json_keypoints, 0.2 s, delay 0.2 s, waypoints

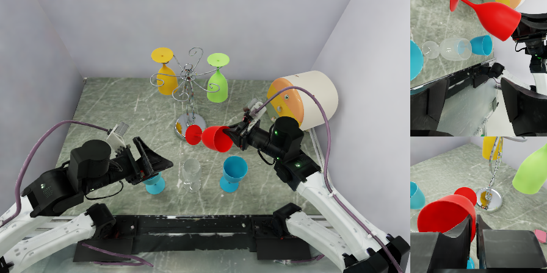R 257 -101 268, 63 76 -16, 77 -63 1, 5. L 124 99 274, 56 -70 -44, -5 -57 82, 86. Camera -124 -4 854, 52 -4 -86, -1 -100 4
{"right": {"points": [182.0, -192.7, 287.0, 247.5, -93.3, 267.6, 266.9, -109.1, 267.9]}, "left": {"points": [56.3, 183.0, 327.3, 121.0, 69.3, 317.7, 126.7, 129.3, 230.4]}}

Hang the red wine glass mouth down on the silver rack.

{"right": {"points": [177.7, -140.2, 288.8, 250.3, -44.5, 297.6, 265.1, -57.9, 297.9]}, "left": {"points": [56.3, 176.8, 326.6, 138.8, 79.6, 358.2, 136.8, 102.7, 253.9]}}
